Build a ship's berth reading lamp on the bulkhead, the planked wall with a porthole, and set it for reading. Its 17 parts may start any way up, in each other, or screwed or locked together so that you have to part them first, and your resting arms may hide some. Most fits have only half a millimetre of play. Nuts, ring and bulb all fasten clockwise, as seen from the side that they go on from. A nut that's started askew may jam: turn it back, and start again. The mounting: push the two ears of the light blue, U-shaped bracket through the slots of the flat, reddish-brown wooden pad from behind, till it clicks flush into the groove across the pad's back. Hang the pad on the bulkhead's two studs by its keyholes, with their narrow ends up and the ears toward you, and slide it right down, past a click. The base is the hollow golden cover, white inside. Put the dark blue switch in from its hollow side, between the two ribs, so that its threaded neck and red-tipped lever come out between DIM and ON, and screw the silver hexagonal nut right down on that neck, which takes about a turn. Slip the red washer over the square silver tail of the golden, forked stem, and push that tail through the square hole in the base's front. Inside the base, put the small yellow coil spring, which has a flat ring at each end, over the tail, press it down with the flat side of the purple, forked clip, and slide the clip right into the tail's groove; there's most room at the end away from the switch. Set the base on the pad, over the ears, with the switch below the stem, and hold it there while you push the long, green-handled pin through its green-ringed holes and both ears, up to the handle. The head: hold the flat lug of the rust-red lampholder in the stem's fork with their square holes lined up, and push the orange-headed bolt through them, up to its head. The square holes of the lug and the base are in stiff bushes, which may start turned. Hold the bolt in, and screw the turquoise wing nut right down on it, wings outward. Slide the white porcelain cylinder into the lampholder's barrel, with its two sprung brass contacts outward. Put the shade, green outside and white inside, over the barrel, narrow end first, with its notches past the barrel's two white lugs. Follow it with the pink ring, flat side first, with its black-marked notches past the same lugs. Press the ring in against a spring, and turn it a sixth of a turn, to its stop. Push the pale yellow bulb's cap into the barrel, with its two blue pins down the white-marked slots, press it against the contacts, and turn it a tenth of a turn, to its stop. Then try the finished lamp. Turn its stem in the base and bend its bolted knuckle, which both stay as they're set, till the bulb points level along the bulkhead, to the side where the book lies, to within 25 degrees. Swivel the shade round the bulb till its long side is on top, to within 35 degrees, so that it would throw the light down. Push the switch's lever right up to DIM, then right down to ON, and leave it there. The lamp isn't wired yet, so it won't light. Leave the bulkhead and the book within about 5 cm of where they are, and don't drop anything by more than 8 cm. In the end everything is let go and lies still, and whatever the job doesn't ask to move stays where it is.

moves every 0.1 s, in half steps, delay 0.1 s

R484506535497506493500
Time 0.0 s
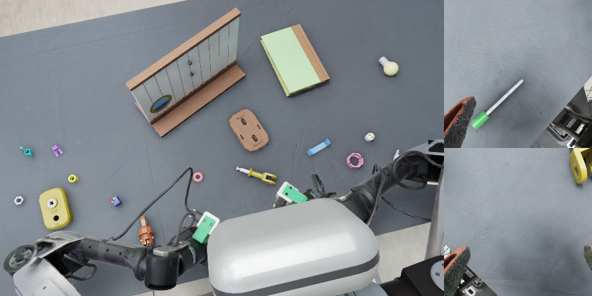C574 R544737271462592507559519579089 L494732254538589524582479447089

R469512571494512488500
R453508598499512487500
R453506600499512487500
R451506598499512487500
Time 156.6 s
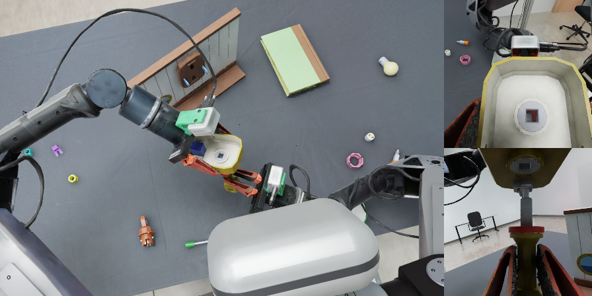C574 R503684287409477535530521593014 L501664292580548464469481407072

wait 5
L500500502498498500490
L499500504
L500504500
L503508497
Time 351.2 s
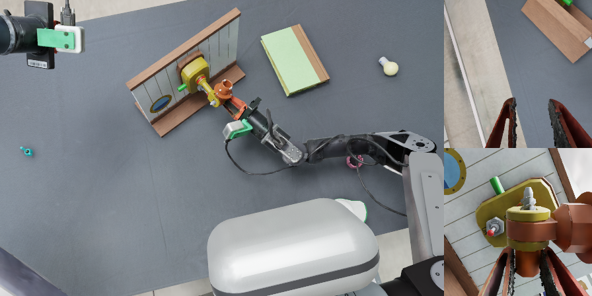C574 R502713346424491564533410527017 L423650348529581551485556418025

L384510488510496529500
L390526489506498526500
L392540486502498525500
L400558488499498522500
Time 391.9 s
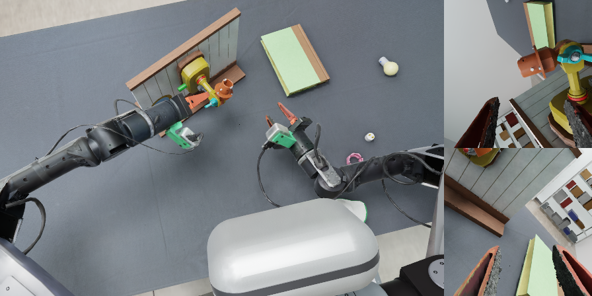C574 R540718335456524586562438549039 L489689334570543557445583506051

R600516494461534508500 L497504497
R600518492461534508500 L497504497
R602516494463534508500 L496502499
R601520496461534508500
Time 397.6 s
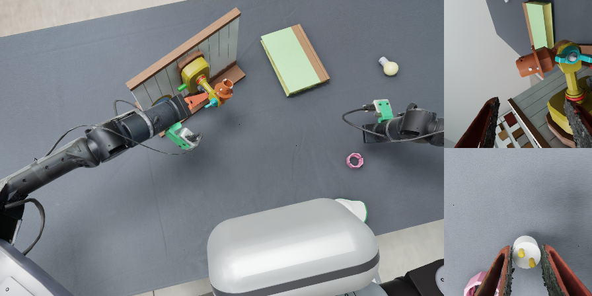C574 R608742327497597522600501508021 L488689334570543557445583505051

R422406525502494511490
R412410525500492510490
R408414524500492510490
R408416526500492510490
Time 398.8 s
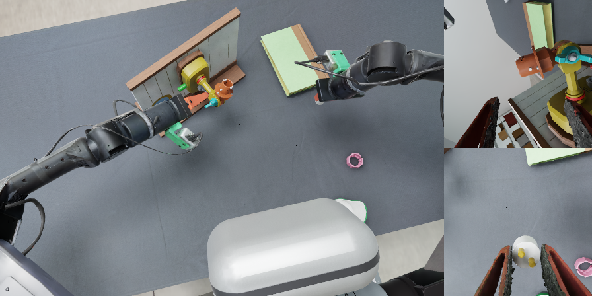C574 R558700338475596513595522521021 L488689334570543557445583505051

R389444518496488509490
R385446519497488512490
R385454517497488512490
R386458515495490511490
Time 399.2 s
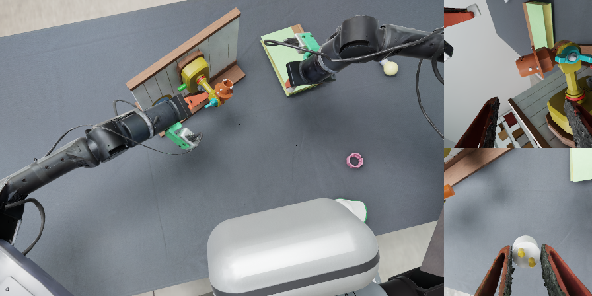C574 R538691342468594508592530525021 L488689334570543557445583505051

R384466515495490511490
R380470514495488511490
R380486512495488511490
R378502511493490511490
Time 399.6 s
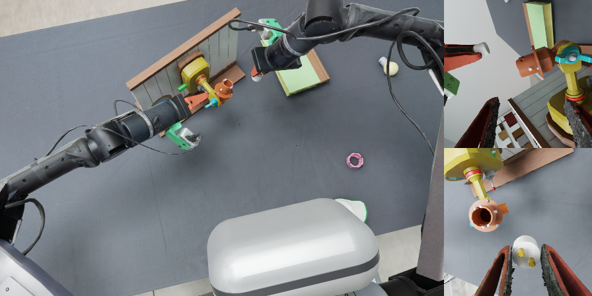C574 R517686347460591503588538530021 L488689334570543557445583505051

R424508501495494505490
R465508492
R492504492
hold
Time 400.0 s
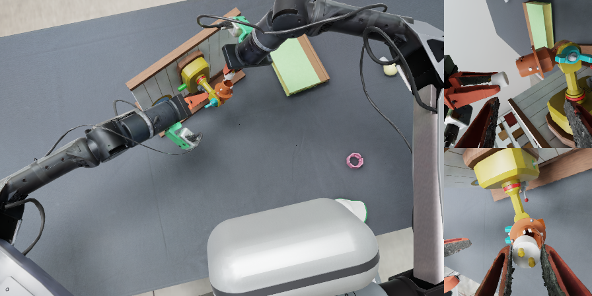C574 R506686347458591500586540532021 L488689334570543557445583505051

hold
R509506498497498503490
R511510498497496505490
R516514500496498507490
R515512497496498507490
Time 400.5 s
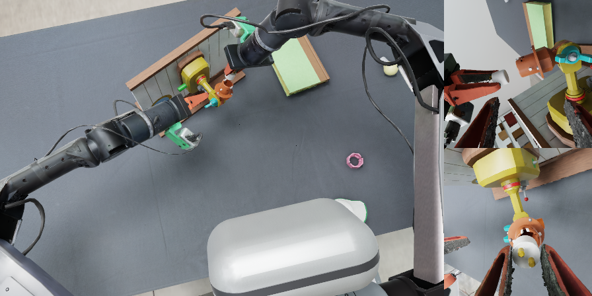C574 R507687347455589499584543533021 L488689334570543557445583505051

R509512498
R500508498
R495508497
R495508495
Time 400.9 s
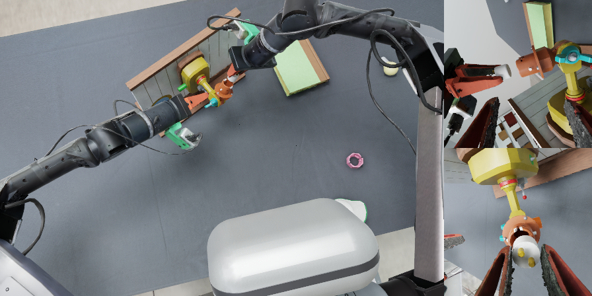C574 R509689347453588497583545533021 L488689334570543557445583505051

R497506495
hold
hold
hold
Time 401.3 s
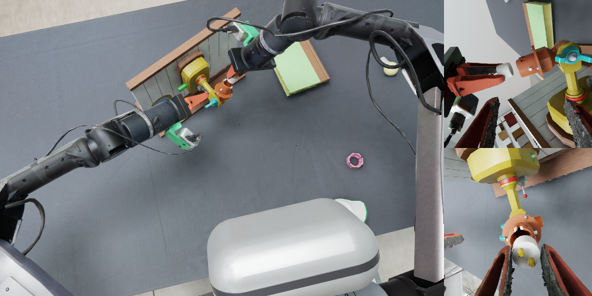C574 R508690346453588497583545533021 L488689334570543557445583505051

R494502499502498498490
R491504496503496497490
R491504496
R491504496
R495506497
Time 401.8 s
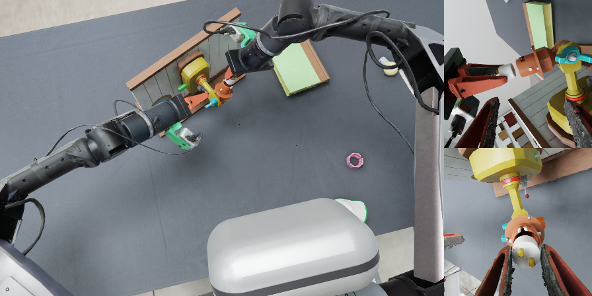C574 R507690345454589497583544535021 L488689334570543557445583505051

R498508500
R498504500
hold
hold
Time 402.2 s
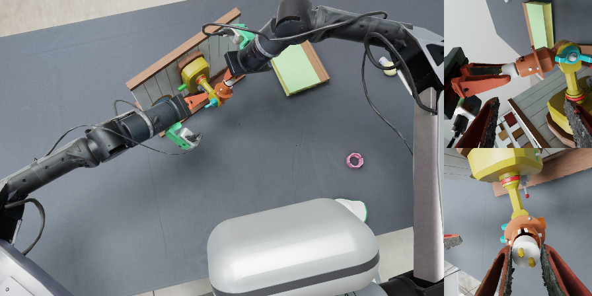C574 R507691345454589497583544535021 L488689334570543557445583505051

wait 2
R500502500500502502490
R502506502
R502508502
R500510500
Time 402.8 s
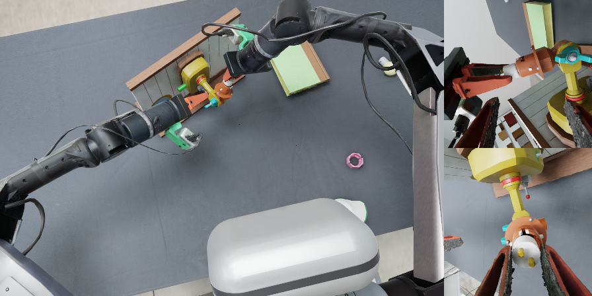C574 R506692345454589497583544534021 L488689334570543557445583505051

R497508497
R495508495
R495508495
R495510495
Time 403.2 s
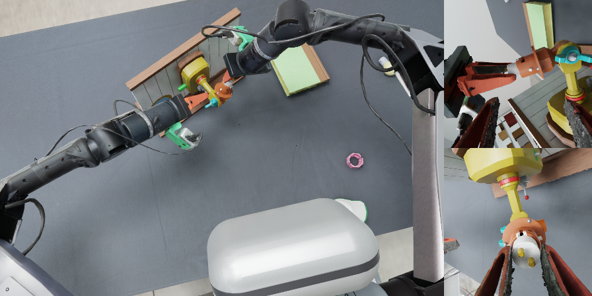C574 R506693345454589497583544534021 L488689334570543557445583505051

R497506497
R498504498
hold
hold
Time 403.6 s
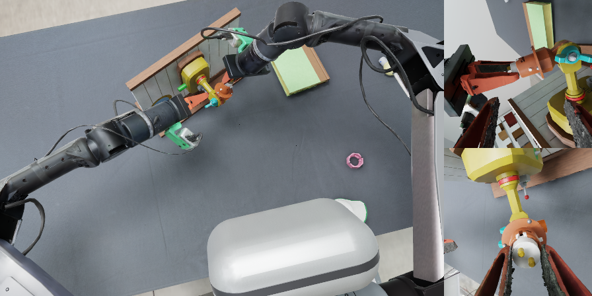C574 R506694345454589497583544534021 L488689334570543557445583505051

R498500498502500502514
R498500500502502500508
R500500498500500500505
hold
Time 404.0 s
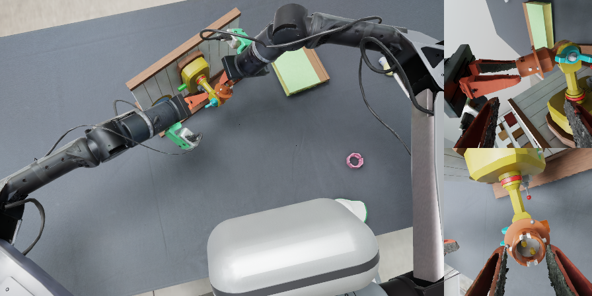C574 R505694344453588498583545534029 L488689334570543557445583505051

hold
hold
hold
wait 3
R515480499498502498518
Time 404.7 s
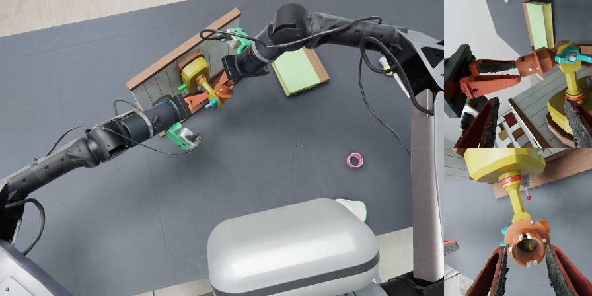C574 R505694344453588498583545534029 L488689334570543557445583505051

R529458498497504493518
R522462503499502496510
R508476508
R502492502
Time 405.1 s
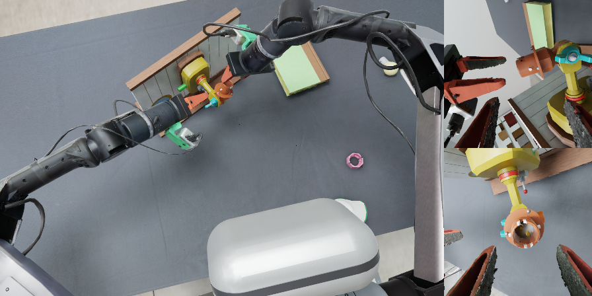C574 R508689344455590497584543533046 L488689334570543557445583505051

hold
hold
R494512501500498502500
R489522504501496504500
R487530503
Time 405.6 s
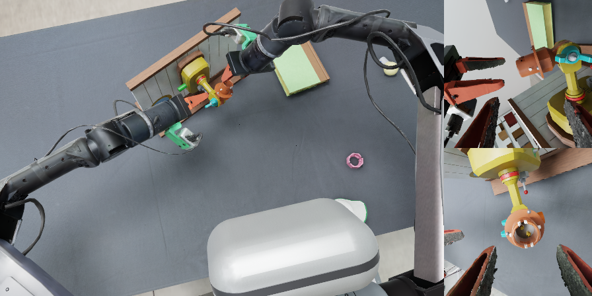C574 R508690344455589497583543534046 L488689334570543557445583505051

R490526500
R490520500
R488516499
R488516499
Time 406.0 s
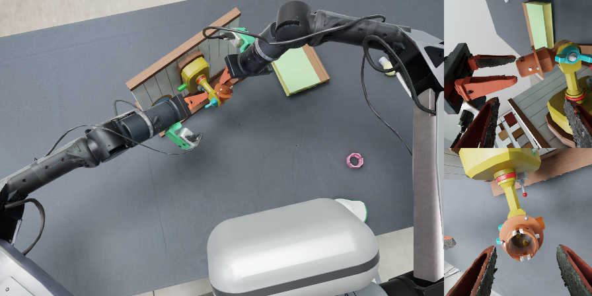C574 R506694344454589496583544534046 L488689334570543557445583505051

R490516500
R490516498
R490516500
R492510498
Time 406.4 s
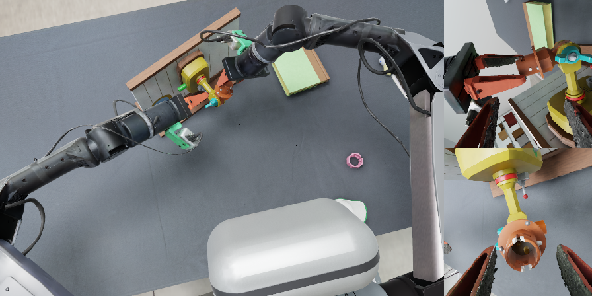C574 R505697344454589496583544534046 L488689334570543557445583505051

R494506499
R496502499
R496502499
R496502499
R496502499
hold
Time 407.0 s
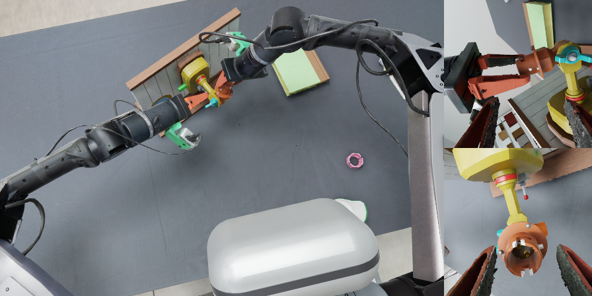C574 R505697344454589496583544534046 L488689334570543557445583505051

hold
hold
R500500502500500500464
R500500500500500500464
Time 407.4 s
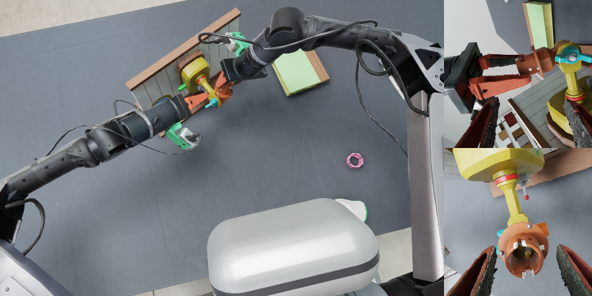C574 R504698344454589496583544534039 L488689334570543557445583505051

R500500500500500500477
R502500500500500500482
R502500500500500500482
R502500500500500500482
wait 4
R507502497504504511490
R515504495507510524490
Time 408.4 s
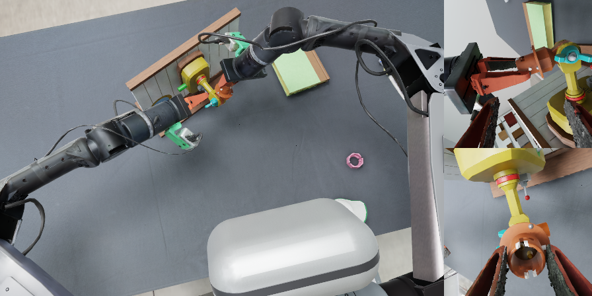C574 R504698344453588498582545535029 L488689334570543557445583505051

R518506494507514530490
R520508494507514530490
R516504500504508517490
R515506499503508515490
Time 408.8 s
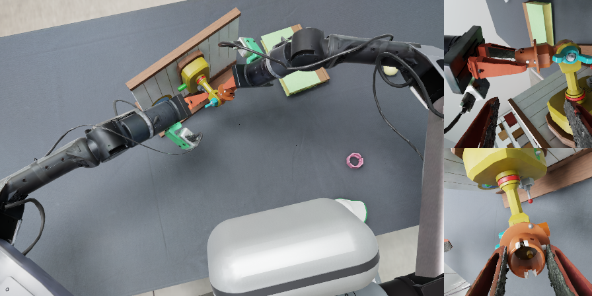C574 R507699343437578506575559530029 L488689334570543557445583505051

R511506496504512517490
R512506494506510520490
R513506495504510519490
R513508495504512519490
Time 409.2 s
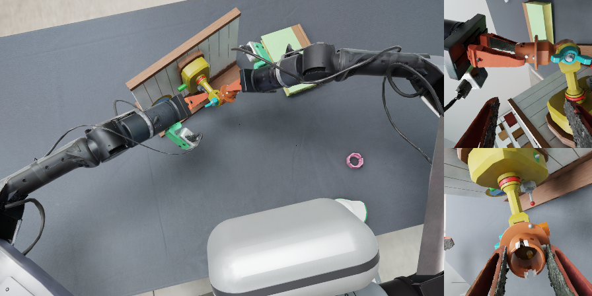C574 R508700342430570513570566527029 L488689334570543557445583505051

R509508496504510517490
R507504497502504509490
R504502499
hold
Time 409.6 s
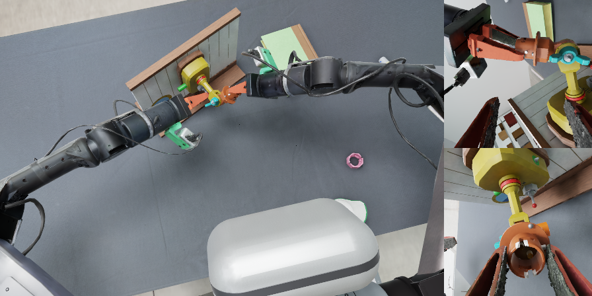C574 R509700341425564518566570525029 L488689334570543557445583505051

hold
R502500500500500502519
R502500500500500502519
R502502500500500500514
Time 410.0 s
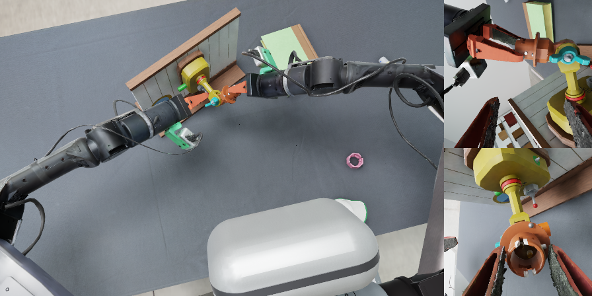C574 R509700341425564517566571525038 L488689334570543557445583505051

hold
hold
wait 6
R533476489
R568452479501500496500
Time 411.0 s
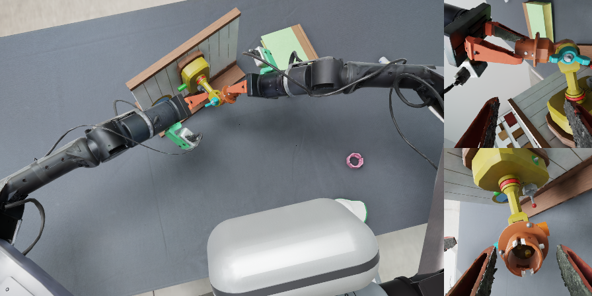C574 R510700340425564517566571525046 L488689334570543557445583505051

R591476467498502489500
R593510460498502483500
R589536442494500480500
R586540438494500480500
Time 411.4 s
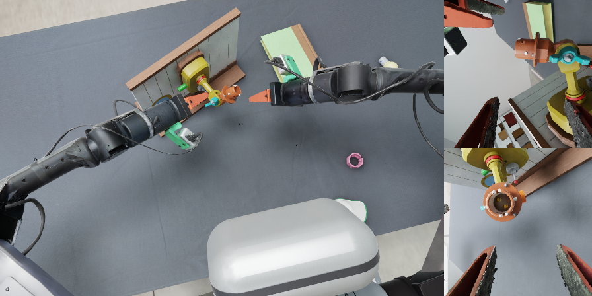C574 R525698332430570516571565525046 L488689334570543557445583505051

R586540436494500480500
R586540438494500480500
R586540438494500480475
R586542438497500479475
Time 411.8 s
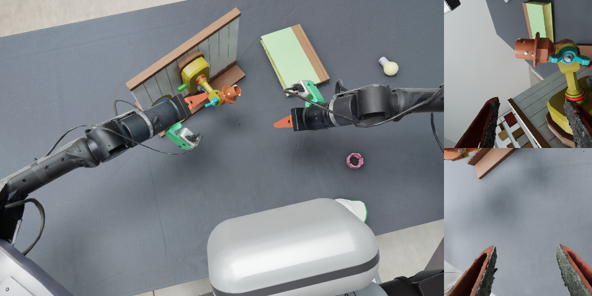C574 R540706319441580511580555524041 L488689334570543557445583505051

R584542437497500479486
R583540435494498480500
R584540435494500480500
R584542435494500480500
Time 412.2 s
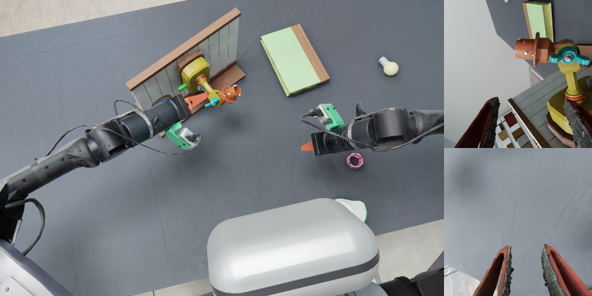C574 R558715305454589508587543524022 L488689334570543557445583505051

R585542433492500480500
R585542433493500478500
R585540433495500478500
R583540431494500480500
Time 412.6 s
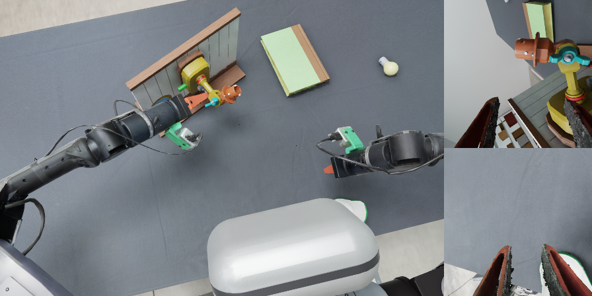C574 R574723293468595504592530524022 L488689334570543557445583505051

R585542431492500480500
R586542429493500478500
R586542427493500478500
R585540425491500477500
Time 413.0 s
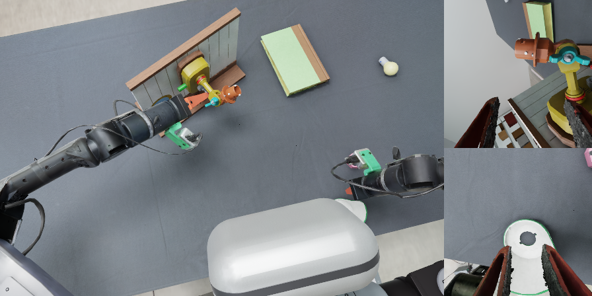C574 R589731280481598501595518526022 L488689334570543557445583505051

R554526451493502486500
R522510476495502495500
R505502495
hold
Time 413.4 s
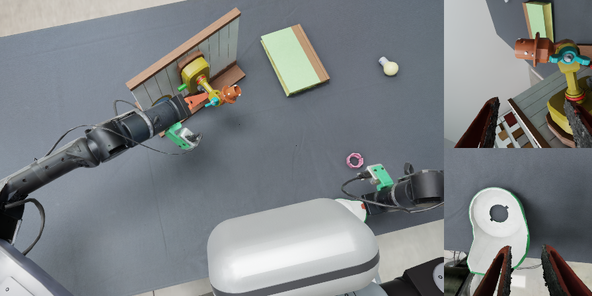C574 R597734275488599498596512523022 L488689334570543557445583505051

hold
R500516500495502503500
R498530502490504506500
R502524502493504503500
R498522500
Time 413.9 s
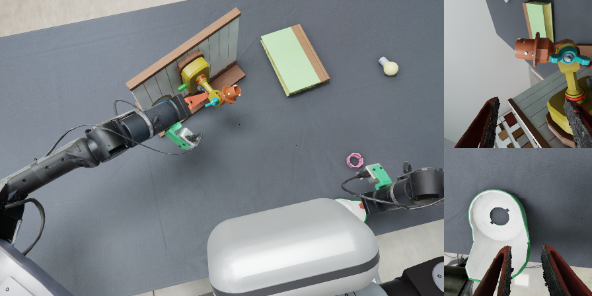C574 R597737275485599496596515522022 L488689334570543557445583505051

R496524499498502502500
R494526499
R498516500
R496512499
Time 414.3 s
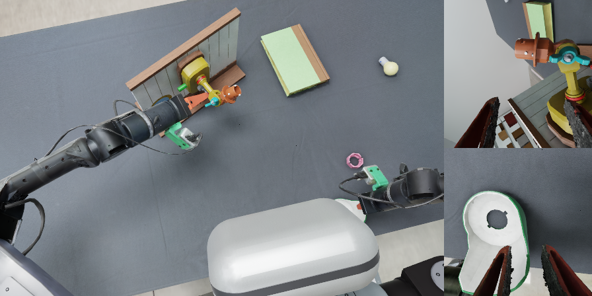C574 R596741275485599495596516521022 L488689334570543557445583505051

R496514501
R496516499
R496518499
R496518499
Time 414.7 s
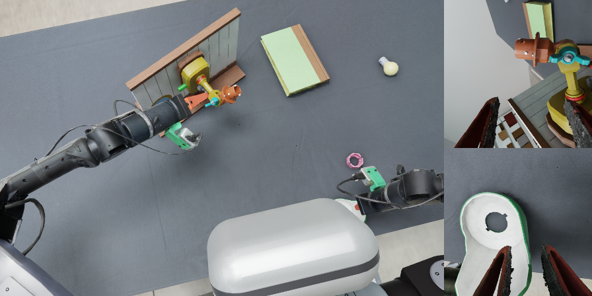C574 R596743275485599495596516522022 L488689334570543557445583505051

R496510499
R498504500
hold
hold
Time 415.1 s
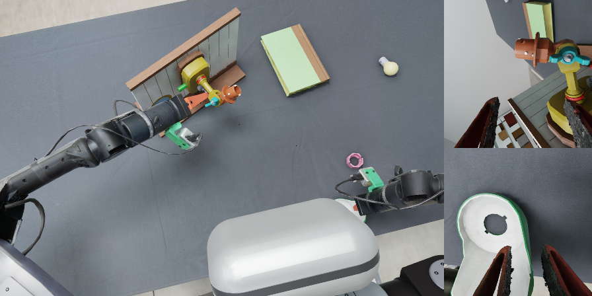C574 R595745274484599494596516522022 L488689334570543557445583505051

R500502500500500500478
R500502500500500500478
R500500502500500500492
hold
